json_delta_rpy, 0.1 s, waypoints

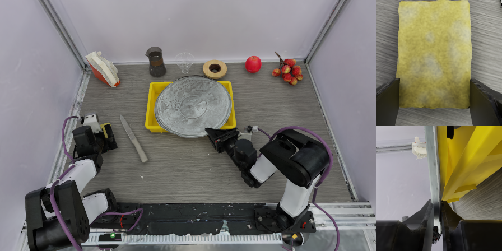R 305 -42 84, 86 48 -18, -15 -11 -98, 9. L 270 394 34, 76 25 -60, 32 -95 1, 65. Camera -115 2 853, 50 5 -87, 5 -100 -3

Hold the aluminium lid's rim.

{"right": {"position": {"x": 0.2, "y": -0.2, "z": 0.2}, "rotation": {"roll": -0.6, "pitch": -0.5, "yaw": 0.1}, "grip": 0.00}, "left": {"position": {"x": 3.3, "y": 2.1, "z": -10.2}, "rotation": {"roll": 1.0, "pitch": -2.6, "yaw": 0.0}, "grip": 0.28}}
